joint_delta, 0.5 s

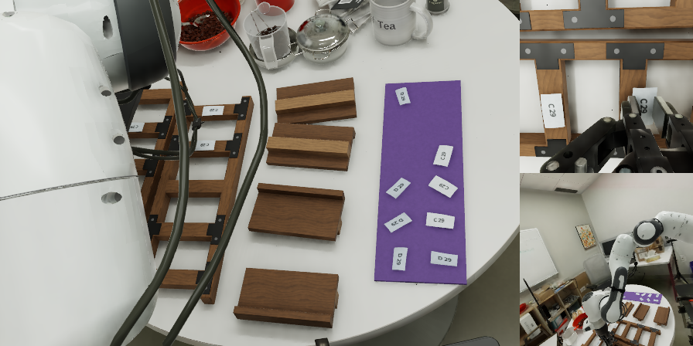R joints -4 53 19 -95 -27 144 -40, 643 161 52, 0 -1 -100, -94 33 0, 20. Camera -84 -175 853, 61 10 -79, -15 -96 -23

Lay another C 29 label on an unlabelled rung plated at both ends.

R501523504533502490484488
